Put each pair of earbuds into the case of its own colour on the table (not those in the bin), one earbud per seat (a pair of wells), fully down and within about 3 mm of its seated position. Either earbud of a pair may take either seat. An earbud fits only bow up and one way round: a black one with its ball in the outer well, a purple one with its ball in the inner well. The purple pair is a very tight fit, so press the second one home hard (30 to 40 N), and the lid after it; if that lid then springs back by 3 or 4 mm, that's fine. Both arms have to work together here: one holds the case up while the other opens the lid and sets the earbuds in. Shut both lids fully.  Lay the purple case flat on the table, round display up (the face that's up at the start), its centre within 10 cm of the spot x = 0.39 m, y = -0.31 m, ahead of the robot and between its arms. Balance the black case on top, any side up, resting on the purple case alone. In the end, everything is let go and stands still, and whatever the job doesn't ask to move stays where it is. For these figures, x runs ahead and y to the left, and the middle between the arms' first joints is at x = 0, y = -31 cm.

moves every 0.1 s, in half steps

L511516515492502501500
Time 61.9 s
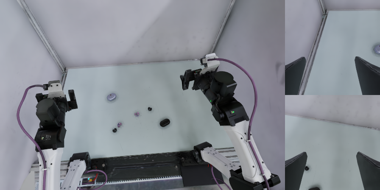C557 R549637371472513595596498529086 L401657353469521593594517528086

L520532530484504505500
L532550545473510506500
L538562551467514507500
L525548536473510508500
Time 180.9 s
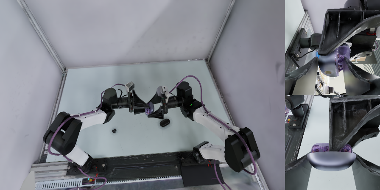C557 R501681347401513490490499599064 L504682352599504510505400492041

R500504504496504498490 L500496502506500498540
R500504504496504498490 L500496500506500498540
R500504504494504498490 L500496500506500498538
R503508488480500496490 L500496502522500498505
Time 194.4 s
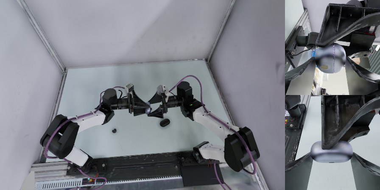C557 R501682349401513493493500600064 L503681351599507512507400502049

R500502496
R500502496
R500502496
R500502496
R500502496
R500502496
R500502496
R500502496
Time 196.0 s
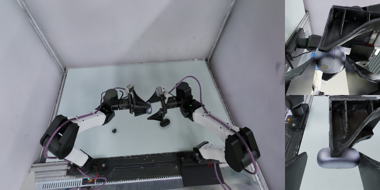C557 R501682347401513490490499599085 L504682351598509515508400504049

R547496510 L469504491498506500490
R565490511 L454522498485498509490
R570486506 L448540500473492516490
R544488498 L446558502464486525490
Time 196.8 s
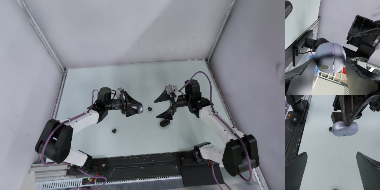C557 R512681349401514492492500600085 L492692357592530525522407530049

R500496500 L460564525468474544490
R500496502 L462554527472474544490
L464558525472476546490
L462564523470476550490
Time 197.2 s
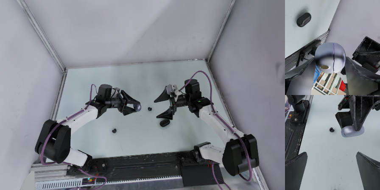C557 R512680349401514491491500600085 L488696363582548531533416543049

L464570521468478552490
L464574519466480553490
L465576513464482553490
L465574507463484555490
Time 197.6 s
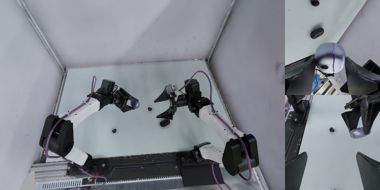C557 R512680349401514491491500600085 L484701369566568533543430558049

L466572501463486555490
L468572495465490555490
L466572493463492555490
L465572491463494557490
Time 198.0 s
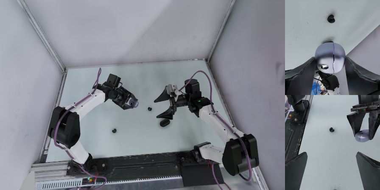C557 R512680349401514491491500600085 L482708374547584528552449569049

L465570489463496559490
L465570485463498559490
L463570481463498559490
L463572481463498559490
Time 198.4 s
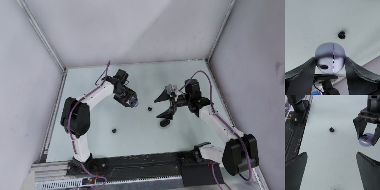C557 R512680349401514491491500600085 L481715379526595518559470575049

L465572483463500557490
L475572488468500550490
L483568489473502542490
L487560485475500534490
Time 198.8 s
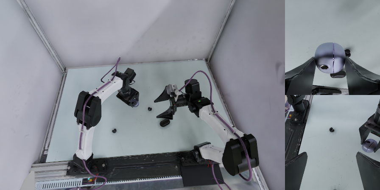C557 R512680349401514491491500600085 L482724383509599510563487576049

L486542479480500526490
L484536475482500521490
L482532470485500517490
L484534475487502515490
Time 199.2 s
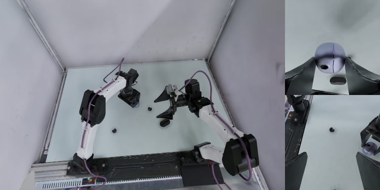C557 R512680349401514491491500600085 L482728385504600507563492577049

L488536475487502513490
L490532477487502513490
L490532477489502511490
L490530477491502511490
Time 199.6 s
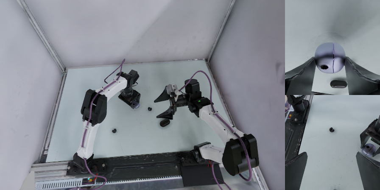C557 R512680349401514491491500600085 L482730385503600505563494577049

L488532475491502511490
L486532471489502511490
L484532469487502513490
L483532464487502513490
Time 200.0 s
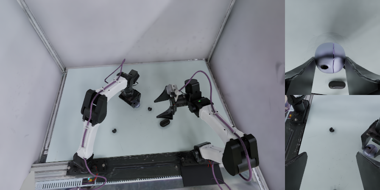C557 R512680349401514491491500600085 L483731386504600507563492577049

L481530464485502513490
L481528464485502513490
L481528464485502513490
L483526464487502513490
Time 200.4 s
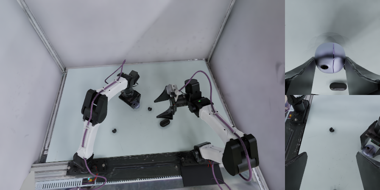C557 R512680349401514491491500600085 L482733385502600505564495577049

L484520469489502509490
L490508481494500505490
L495498494
L498494502
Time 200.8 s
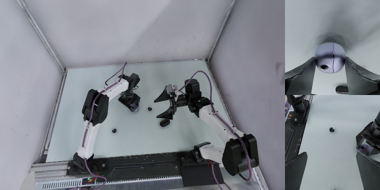C557 R512680349401514491491500600085 L481735381498600501565501576049

L500494504
L502494506
L502494506
L502494506
L502494504
L502494504
L502494504
L502494504
L502498504
L504502504
L504506504
L504508504
L502508504
L502508504
L502508502500500500518
L502508500500500500518
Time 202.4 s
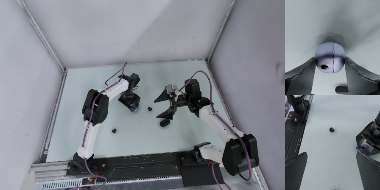C557 R512680349401514491491500600085 L481735381498600501564500577056

L502508500500500500517
L500508502
L500508502
L500508500
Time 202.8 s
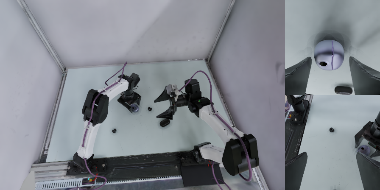C557 R512680349401514491491500600085 L481735382499600502564499577065

L500508498
L500498496
L498490496
L498474496
L498458498
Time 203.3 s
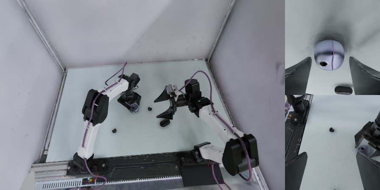C557 R512680349401514491491500600085 L481735381499600501564500577065

L498438498
L498426500
L497442494
L495458492
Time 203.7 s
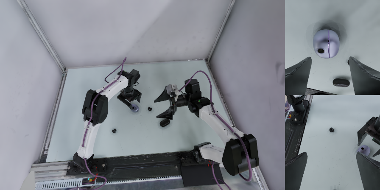C557 R512680349401514491491500600085 L481728383499600502564499577065

L495474490
L495476494
L498476498
L500476500
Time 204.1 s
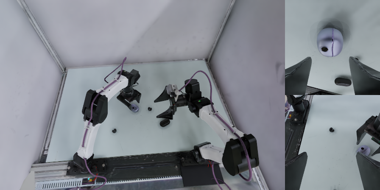C557 R512680349401514491491500600085 L481727381498600500564501577065

L500478500
L500484500
L500488500
L500488500
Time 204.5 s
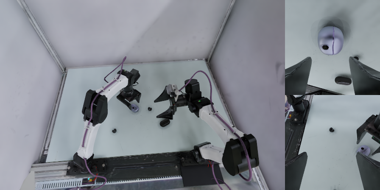C557 R512680349401514491491500600085 L481726381498600499564502577065

L500488502
L502488502
L502490502
L502494502
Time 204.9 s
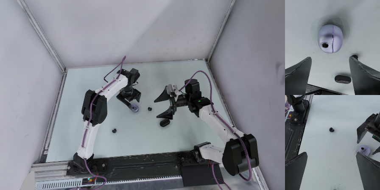C557 R512680349401514491491500600085 L481725381498600501564501577065

hold
hold
hold
R516500519500510500500 L519496491502514498500
R535500539500520500500 L538490483504528498500
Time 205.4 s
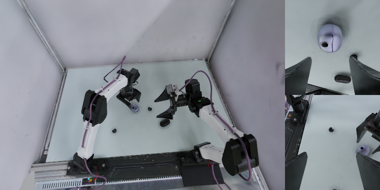C557 R513680350401514493493500600085 L481725381499600501565500576065

R554500557500530500500 L550488478506538498500
R563500561498534500500 L554486474508544499500
R564500557498532502500 L544494476506544498500
R566502552498532502500 L534498481504542500500
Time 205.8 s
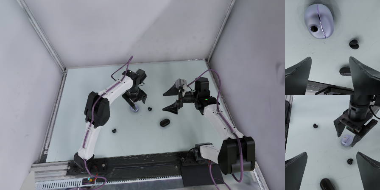C557 R523680361402513512512500599085 L489722378501600505578496563065

R568502550500532500500 L531496486506542500500
R567504544498530500500 L533496489506542498500
R571506538498530500500 L534504483506544500500
R575506536498532500500 L532510481504544502500
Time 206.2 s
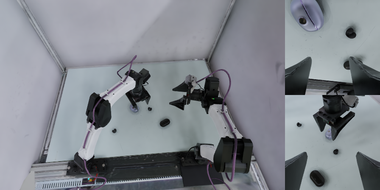C557 R535680369405513530530499595085 L494719376504600508587493548065

R575506534498530502500 L531510484504542502500
R578504528498530502500 L533510487506542500500
R578504524498530502500 L533516487506544502500
R576506522498530502500 L529522484504544504500
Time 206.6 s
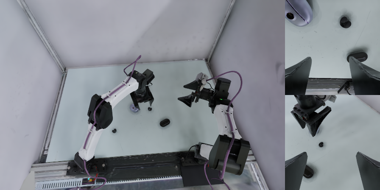C557 R549680375413513548548499588085 L499717373507599511594490531065

R577506516498530502500 L533520487506544502500
R579506512498530502500 L533522489506544504500
R579506510496530502500 L531528488504542504500
R582508505496530502500 L535528491506544504500
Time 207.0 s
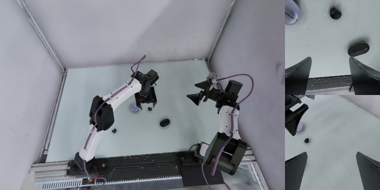C557 R563679378423513563563499578085 L503714371510599514598488513065

R582508501496530502500 L535534489505546506500
R572508498496526504500 L531538488503542506500
R540506497498516502500 L537538487505546506500
R512506497 L541536487507552507500
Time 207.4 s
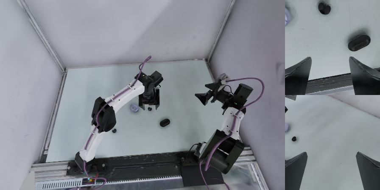C557 R574680379433513573574499568085 L507713368512598516599489494065

R496506496 L549536488510556505500
R494506496 L553538486510560505500
R494506496 L553540486512560505500
R494506496 L555540488512560505500
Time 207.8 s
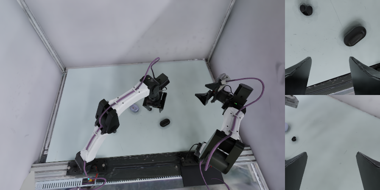C557 R574680379433513573574499568085 L514713365516597517594490468065

R494506496 L557540489514560503500
R494506496 L563540489516562503500
R496506496 L563546487516562503500
R496508498 L567548487516562503500
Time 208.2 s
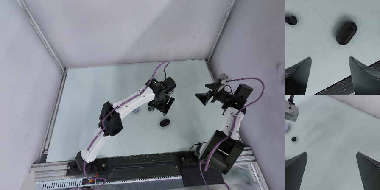C557 R574679378433513573574499568085 L521713362521596519582493444065

R496508498 L563558487514558503500
R496508498 L557564489514552503500
R498504500 L549564490512544503500
L536558497508532503500
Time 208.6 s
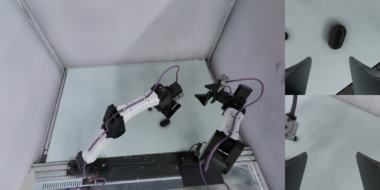C557 R574680378433513573574500568085 L528715359526595520568497426065

L526564500504524504500
L520570502502516506500
L516576501500514506500
L516580497500514506500
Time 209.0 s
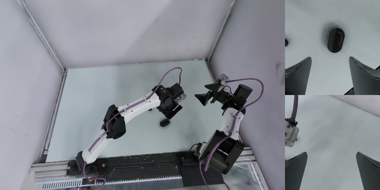C557 R574680378433513573574500568085 L529717359527594520563499423065

L516580495500514506500
L518574495500512504500
L520566498500512504500
L518562497500510504500
